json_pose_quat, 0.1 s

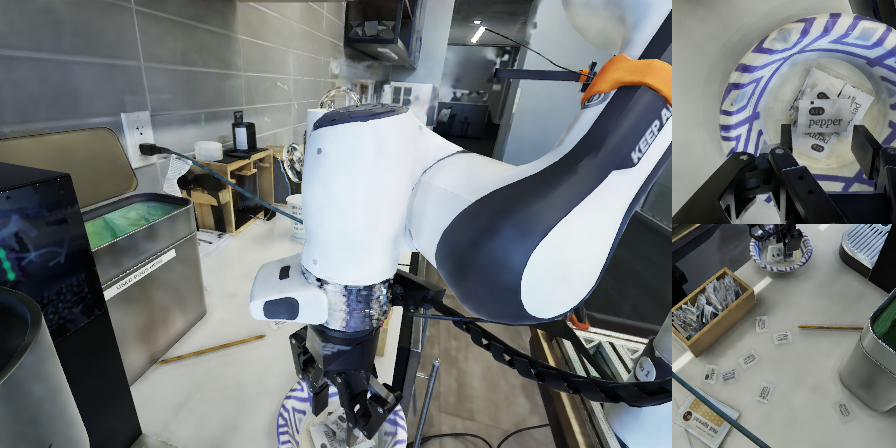R 442 220 37, 0 0 -100, -92 39 0, 49. Camera 377 469 400, 28 -87 -40, -94 -33 6
{"arm": {"position": [0.442, 0.220, 0.037], "rotation": [0.002, 0.552, -0.834, 0.001], "gripper": 0.049}}

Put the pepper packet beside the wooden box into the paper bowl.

{"arm": {"position": [0.451, 0.210, 0.062]}}
